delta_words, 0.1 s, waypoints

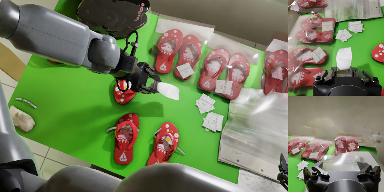R 401 869 61, 8 56 82, 99 1 -10, 89. L 47 1022 295, 58 81 -5, -26 12 -96, 34. Camera 1100, 0 97 25, 100 0 0

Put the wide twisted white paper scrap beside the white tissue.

L left 3 up 6 near 3 cw 1 close 34
